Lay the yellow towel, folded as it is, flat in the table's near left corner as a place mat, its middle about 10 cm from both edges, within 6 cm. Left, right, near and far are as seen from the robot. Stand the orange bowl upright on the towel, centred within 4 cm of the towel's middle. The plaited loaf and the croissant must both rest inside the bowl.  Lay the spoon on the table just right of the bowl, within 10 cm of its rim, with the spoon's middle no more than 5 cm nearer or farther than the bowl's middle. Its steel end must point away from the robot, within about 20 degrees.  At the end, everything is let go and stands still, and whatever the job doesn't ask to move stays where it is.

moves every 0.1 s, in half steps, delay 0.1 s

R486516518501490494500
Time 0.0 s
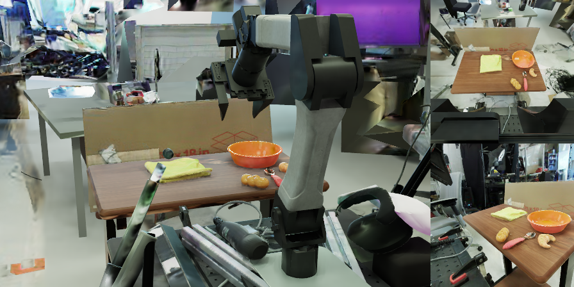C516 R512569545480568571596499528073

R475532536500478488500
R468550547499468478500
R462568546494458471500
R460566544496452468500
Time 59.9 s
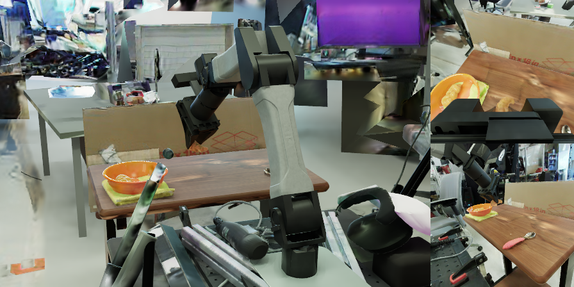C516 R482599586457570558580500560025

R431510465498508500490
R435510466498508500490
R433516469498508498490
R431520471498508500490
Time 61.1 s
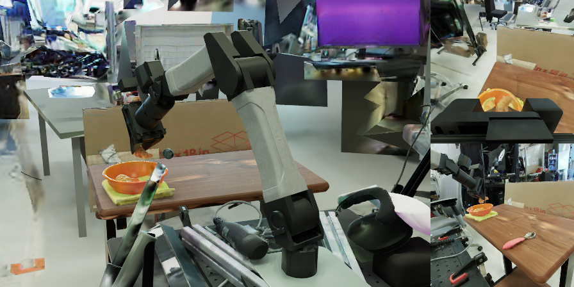C516 R449601575453561564581501559025

R515606492486502488490
R513586492488502489490
R513578492488502489490
R515580490488502489490
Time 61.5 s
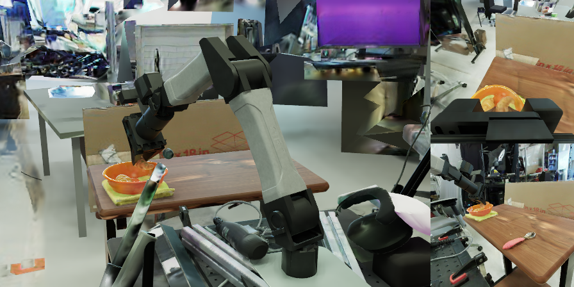C516 R450606575454563563581501559025

R515580490488502489514
R515580490488502489514
R515572490488502489514
R509548495491502493500
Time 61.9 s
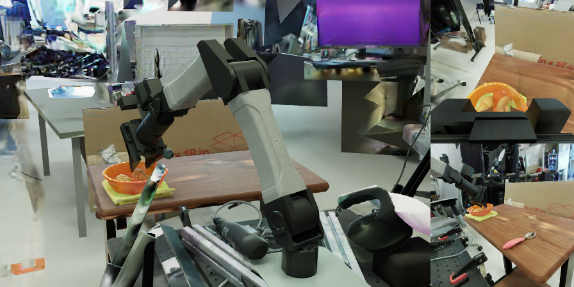C516 R450612575456565561581500558040

R504518499
R500496502
R498492502
R498492502
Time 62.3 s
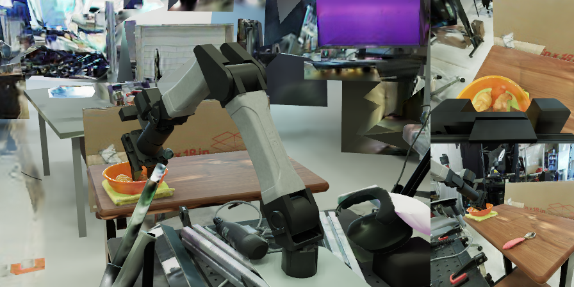C516 R451617574458568560582500558040

R497474505505500503500
R495456507507500505500
R495428507511500509500
R493398509518500512500
R491380511520500515500
R493370511522500515500
R495398507518500512500
R497428505511500509500
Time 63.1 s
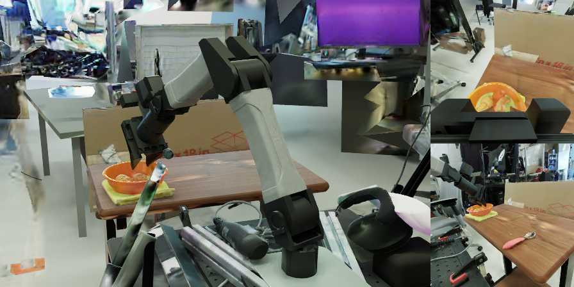C516 R451607575455563564582500558040

R499450504509500507500
R497456505507500505500
R496456503507498505500
R496456503507498505500
R497456505507498507500
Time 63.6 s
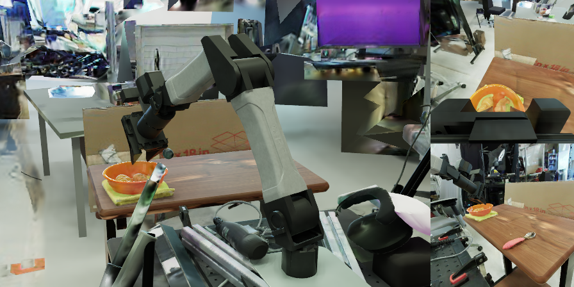C516 R451605575455562564582500557040

R495460505507498505500
R494474501505498503500
R494490503
R496498503
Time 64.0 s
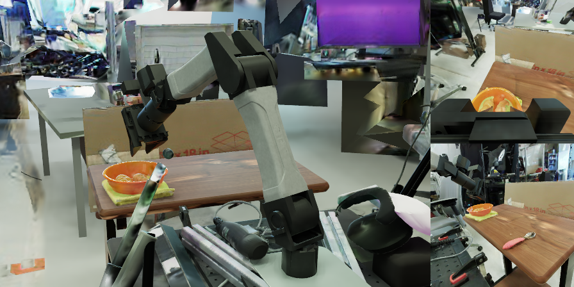C516 R451600575454559566582500557040

R498498502
R498498502
R498498502
hold
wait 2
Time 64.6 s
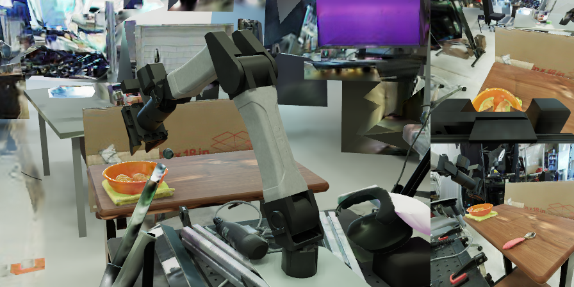C516 R450600575453559566582500557040

hold
R528496500498502498500
R559488500495504497500
R552488499
R573492500496506499500
R584514493491506495500
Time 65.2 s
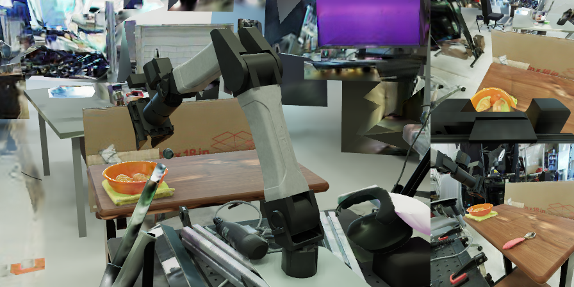C516 R455595577454558567583500556040

R597532485485508492500
R603540486485508490500
R601536486485508492500
R599534485485506492500
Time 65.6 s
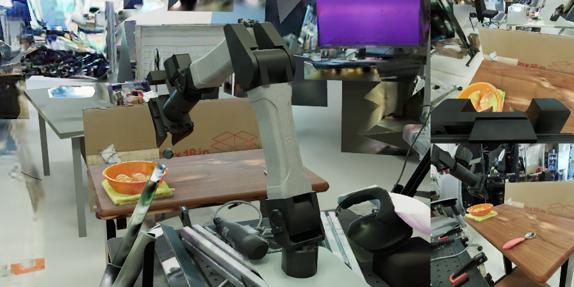C516 R469595577459562567586500551040

R597532483485506494500
R597532483487506494500
R596534481485506494500
R596534481485506492500
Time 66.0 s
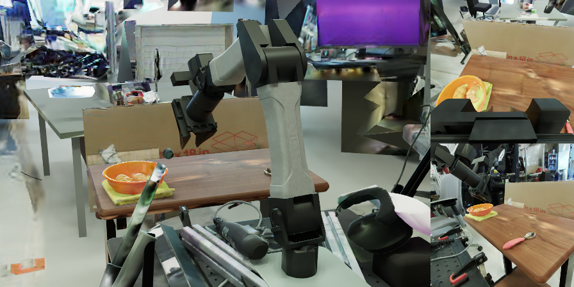C516 R484597578464566567589501547040

R596534481485506492500
R594534481485504494500
R594534479485504494505
R594534479485504494505
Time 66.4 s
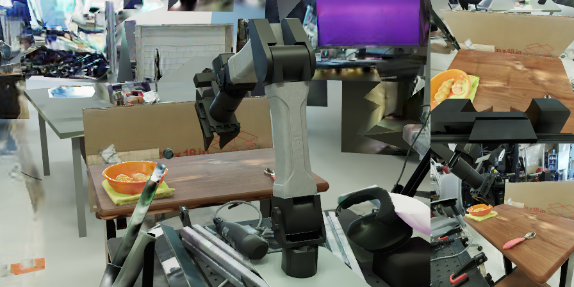C516 R499598578470570565591500542040

R592532477485506494500
R590532478485506494500
R590530480487506494500
R590528482487504494500
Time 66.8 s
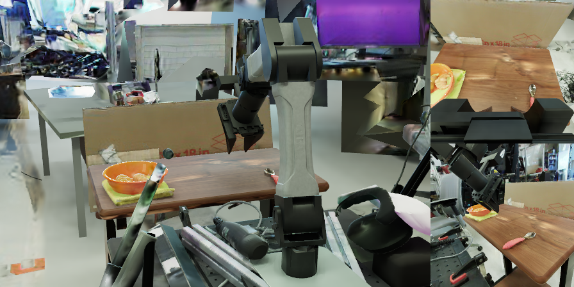C516 R515600578475574562593500537044

R591528484487504496500
R585526486487504496500
R574522494490504497500
R558520498492502497500
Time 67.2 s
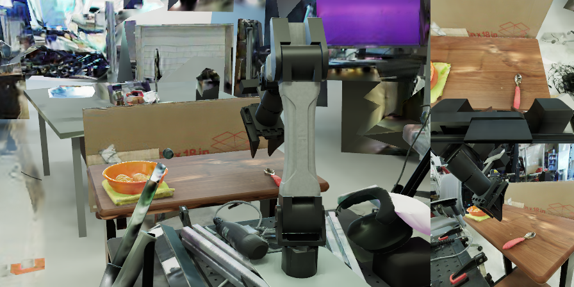C516 R530602576480578559595499532044

R545526504494500497500
R536536501492500499500
R532544500490500499500
R528546498488500500500
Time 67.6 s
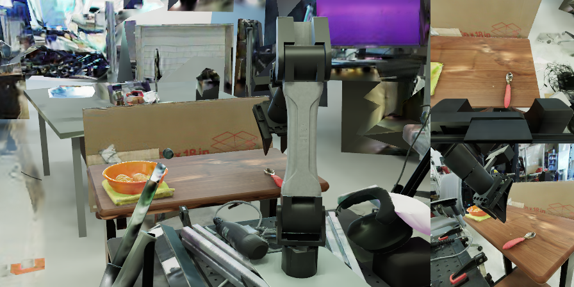C516 R537600577483578560595497531044

R524544499488500500500
R522542499490502501500
R522540499490502501500
R524540499490502501500
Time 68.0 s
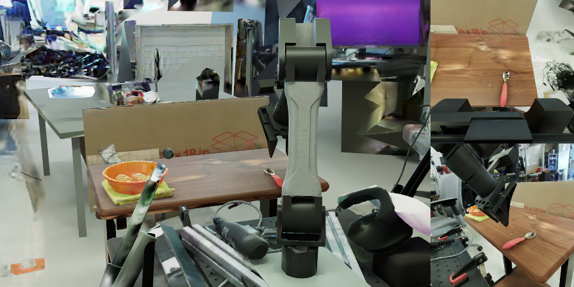C516 R540602577483579559595497530044

R522540501490502501500
R514538498490500501500
R509538495490500501500
R505536493490500501500
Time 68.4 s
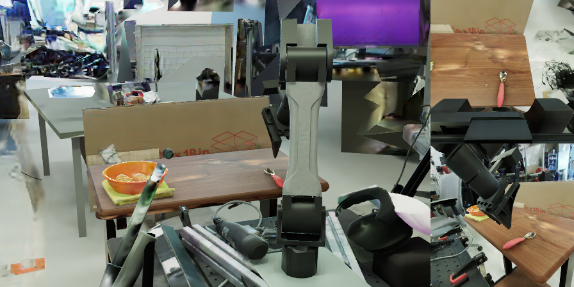C516 R542603578484579559595497530044

R505536493490500501500
R505536493490500501500
R505536493490500501500
R505532493490500501500
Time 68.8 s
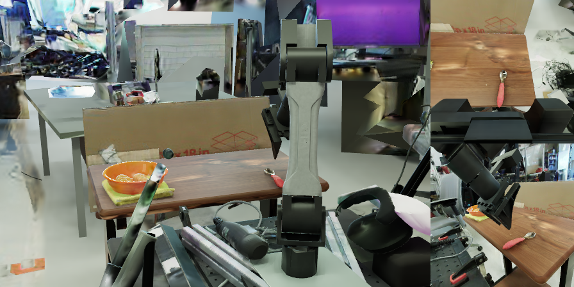C516 R542604578484580558595497530044

R503520495494500501500
R502508500
hold
hold
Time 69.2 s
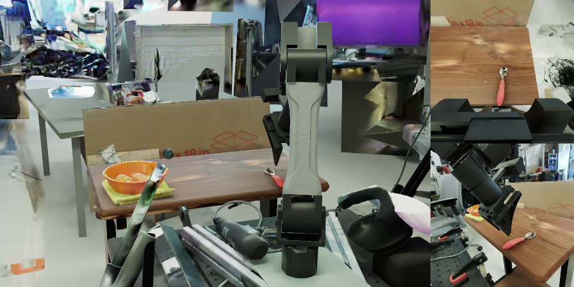C516 R543607577483582555595499530044

hold
R492518515500504500500
R482538531500506500500
R479556537500508500500
R480564531496510501500
R479552523496508501500
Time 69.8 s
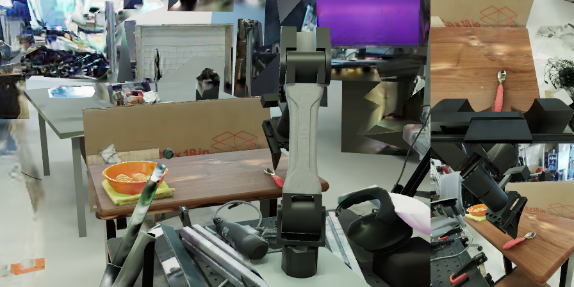C516 R543613582484581557596499529044

R483540523498506500500
R487526522
R489518520
R487512512
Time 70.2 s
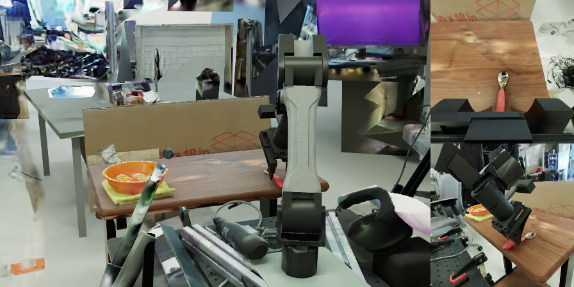C516 R541620585483581556596500528044

R489508508
R489504506
R491502505
R490502503
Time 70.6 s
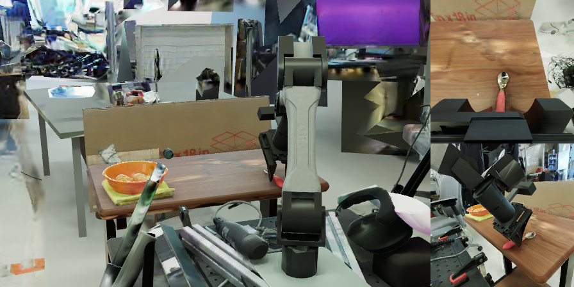C516 R541622586484581556596500528044

R490504503
R492504503
R496504501
R500502500500502498460
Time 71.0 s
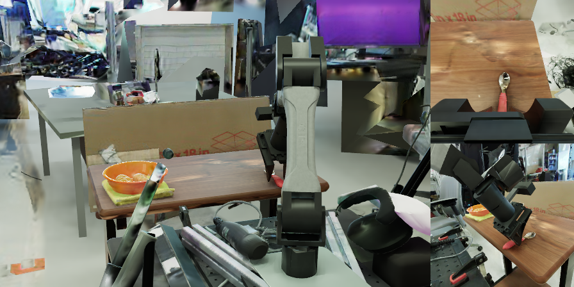C516 R539622586484581556596500527044

R502500500500500500460
R500500500500500500471
R500500500500500500482
R500500500500500500482
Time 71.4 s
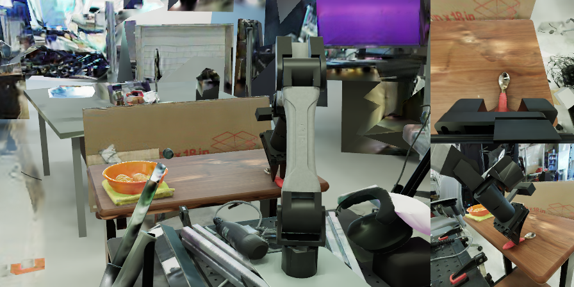C516 R540622586485582556597499526019

R500500500500500500482
R498488500
R498476500
R500458500
R500444500
R498440502
R499436504506500499490
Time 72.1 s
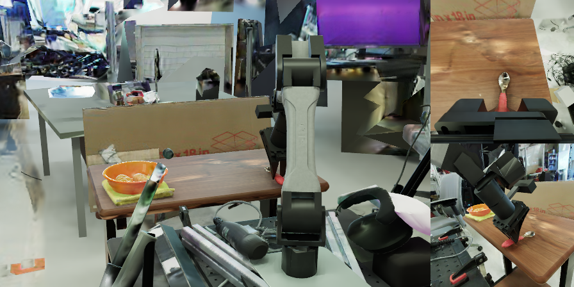C516 R540620585485583553597501526019

R499442506508500499490
R501450506510500499490
R501454504510500499490
R500456502508500499490
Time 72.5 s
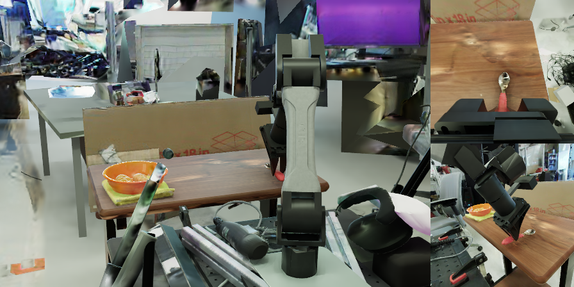C516 R540618586485584553597501526019

R500456502508500501490
R500456502508500501490
R501458504508500499490
R500470502506500499490
R500486502
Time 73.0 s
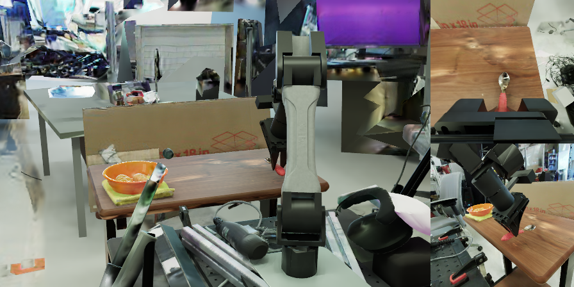C516 R540613586486582555597500526019

hold
R500506498
R500506498
R500506498
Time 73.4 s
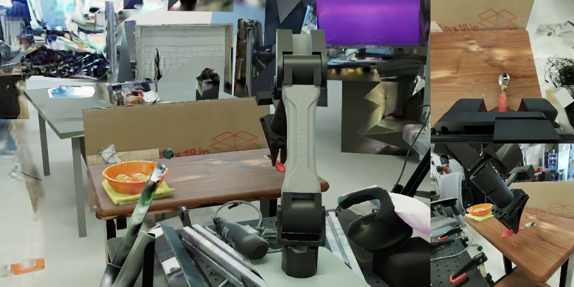C516 R540612586486582556597499526019

R500506498
R500506500
R500506500
R500506500
R500506500
R500506500
R471504492
R442504486500498500490
R416504479500496502490
R409504470
R415502465498498502490
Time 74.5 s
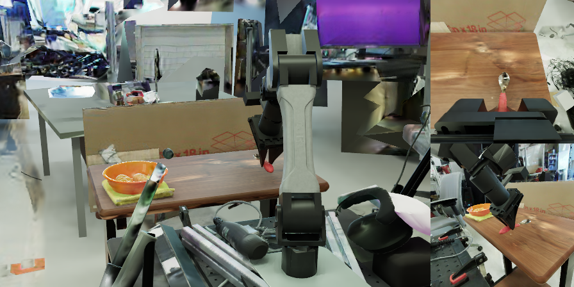C516 R530612586484581556596499529019

R450498474
R452498474
R444498471498502500490
R433500467
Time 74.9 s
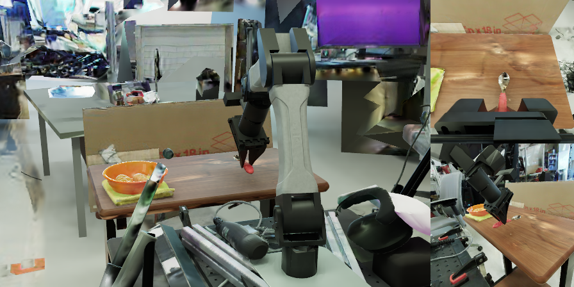C516 R518612583482581556595500531019

R446502471
R446502471498500500490
R443502469
R435502468498502500490
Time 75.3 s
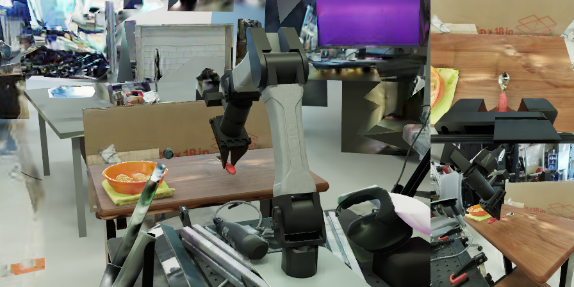C516 R506611581481581555594500534019

R452502472
R448504473
R444506475500502500490
R438508476
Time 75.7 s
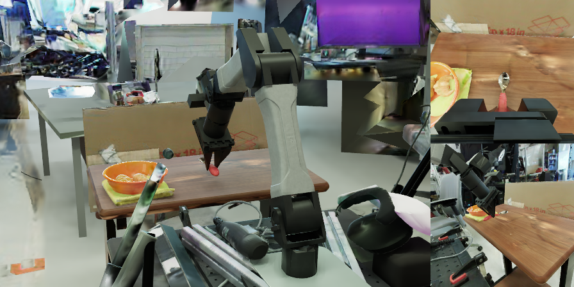C516 R495611578480582554594500535019

R449508481
R458520488500500500490
R469530496
R475538497
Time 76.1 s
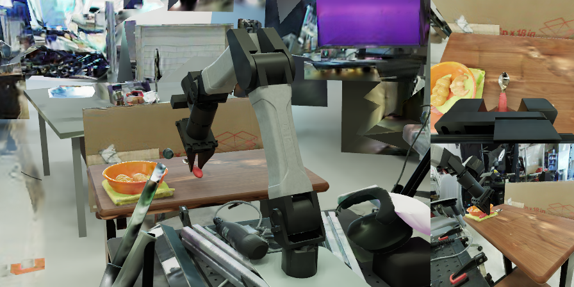C516 R485611575478581555593500537019

R479548493494502497490
R480554489492502497490
R489552493494502497490
R496546499
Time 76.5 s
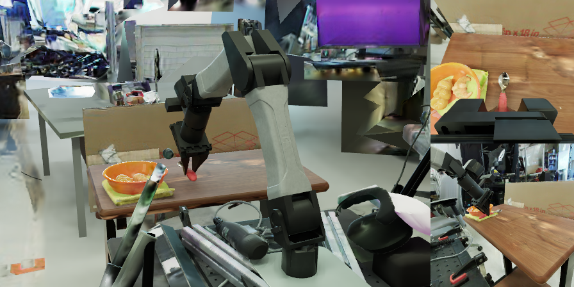C516 R482613574478580555593500537019

R502546498
R503552495494502497490
R505558491492500497490
R507558489491500495490
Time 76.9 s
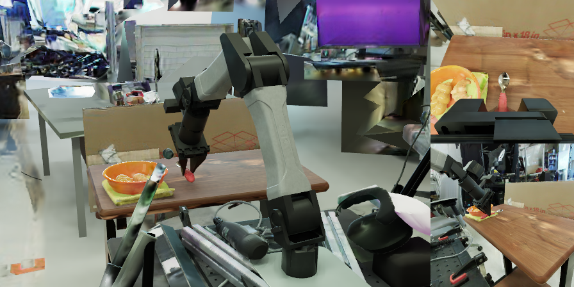C516 R481614576478579557593500536019

R508552485491500495518
R508550483489500495518
R510548483489500495517
R510548483489500495500
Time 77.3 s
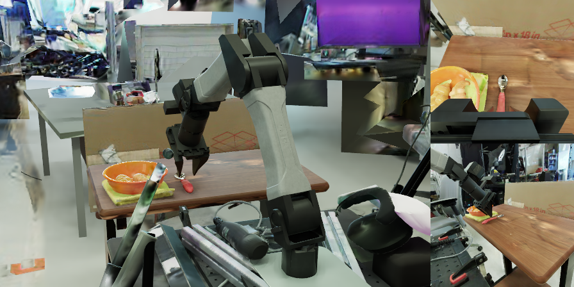C516 R480615577478579558593500536038

R510548483489500495500
R508544483491500495500
R506532485494500497500
R503514494
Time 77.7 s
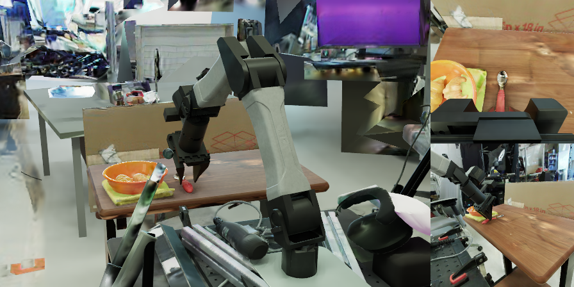C516 R481620575479581555593500536036

hold
R498496502
hold
hold
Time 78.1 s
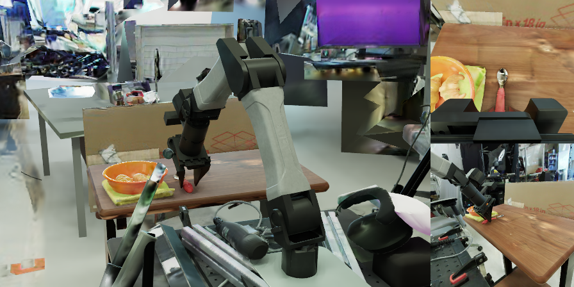C516 R482622574480582554593500536036

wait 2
R502480498
R503464494
R506432485
R506396481
R504360473511500507520
R504338467517500510520
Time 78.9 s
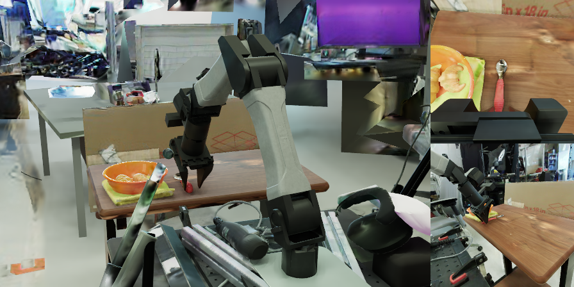C516 R484619568483586548593499536041

R503350461517500510528
R508378455513500506516
R507428465506502503509
R507466479
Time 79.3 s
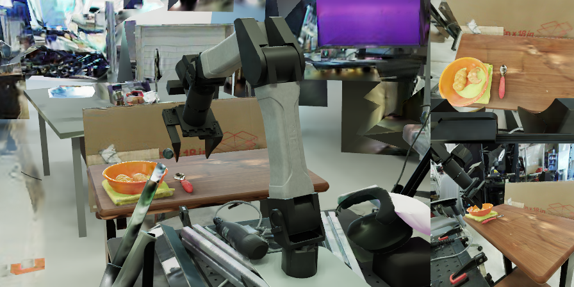C516 R485599563479582553593500536075

R507482489
R507484491
R505482491
R505480493
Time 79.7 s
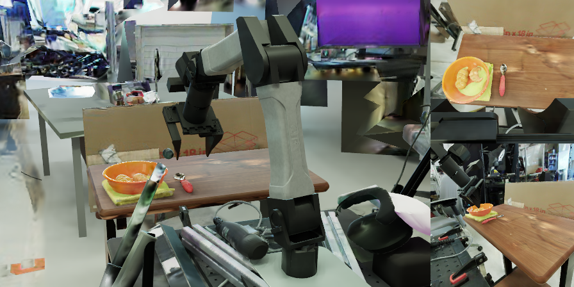C516 R485598562479582553593500536075

R503480495
R500480498
R500486498
R500496498
